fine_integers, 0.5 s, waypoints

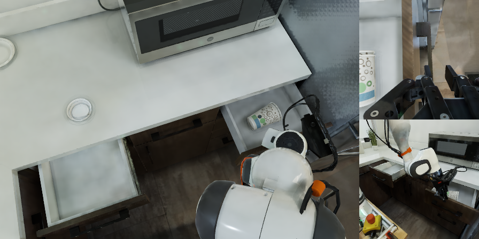R 387 -391 -20, 11 -45 -89, -99 -4 -10, 28. Camera 213 95 982, 37 -10 -92, -26 -96 0
38706,-39085,-2015,20157,-19850,5936,2756

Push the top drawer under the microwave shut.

34531,-39327,-6350,20682,-19887,6132,2774
